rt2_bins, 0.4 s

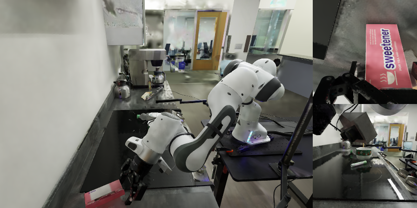R 727 440 100, 53 24 -82, -43 90 -1, 89. Camera 621 831 649, -4 -91 -42, -100 5 0

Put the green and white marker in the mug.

0 112 69 135 112 161 138 1
